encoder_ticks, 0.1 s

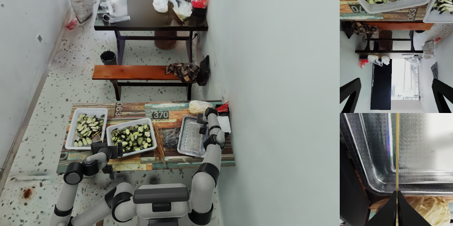R joints -52 19 -40 -30 -104 -51 -16, 562 -304 67, 25 -8 -96, 27 96 -1, 1. L joints 50 74 127 -140 13 -68 -74, 273 243 437, 78 -2 -63, 3 100 1, 89. Camera -85 -16 1310, 51 -3 -86, -5 -100 1
1451,2260,1594,1708,862,1471,1861,1,2615,2895,3498,452,2191,1272,1209,89

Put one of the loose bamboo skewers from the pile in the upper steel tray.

1557,2251,1796,1632,661,1425,1868,0,2615,2895,3498,452,2191,1272,1209,89
